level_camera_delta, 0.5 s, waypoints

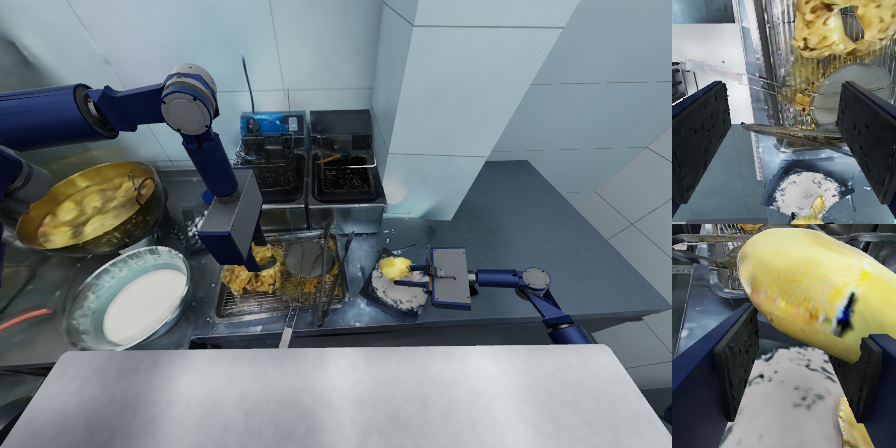R 181 599 307, -89 40 23, 20 -13 97, 35. L -173 423 267, 0 100 0, 0 0 100, 57. Base. Head 0 50. Camera 713, 0 77 64, 100 0 0

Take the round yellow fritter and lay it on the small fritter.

R508514502502505499498 L500500500500500499501 B500500500 E500499
